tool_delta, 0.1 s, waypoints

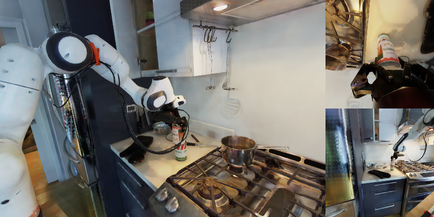R 62 354 884, 24 92 31, -79 0 61, 75. Camera 552, -2 24 97, 100 8 0

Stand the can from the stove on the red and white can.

R495499508500497500459
